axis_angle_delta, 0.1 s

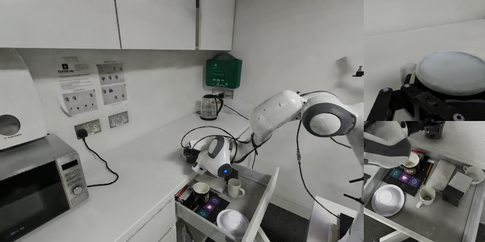R 794 19 78, 88 -45 -18, -46 -89 1, 86. Camera 225 763 612, 61 -71 -36, -76 -65 -2

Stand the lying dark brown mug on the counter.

position: 1.5 0.3 -0.5; rotation: -0.35 -0.94 0.04 2.3; gripper: 4.6
